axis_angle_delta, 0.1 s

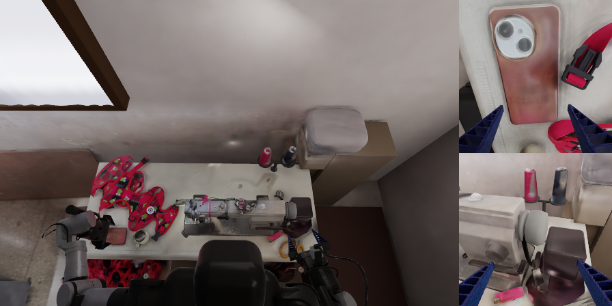R 238 -318 200, 92 25 -30, 26 -96 0, 103. L 256 560 44, 3 0 -100, 100 -3 3, 85. Camera 64 -34 1297, 45 2 -89, 1 -100 -1

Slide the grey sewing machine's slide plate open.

left position: 1.3 -2.5 1.7; rotation: -0.02 -0.45 -0.89 12.3; gripper: 5.4
